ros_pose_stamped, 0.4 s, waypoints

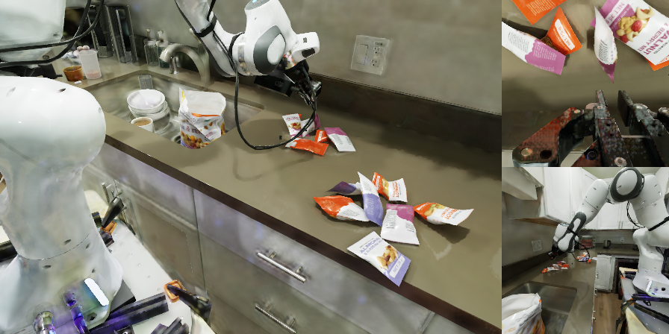R 737 65 102, 54 -14 -83, 12 99 -10, 20. Camera -18 -462 493, 56 59 -58, 73 -69 1
pose: {position: {x: 0.7371, y: 0.0647, z: 0.1024}, orientation: {x: 0.043, y: 0.956, z: -0.063, w: 0.285}}
gripper: {position: 0.0203}

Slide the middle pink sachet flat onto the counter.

pose: {position: {x: 0.6451, y: 0.1017, z: 0.1894}, orientation: {x: 0.026, y: 0.965, z: -0.043, w: 0.258}}
gripper: {position: 0.0788}
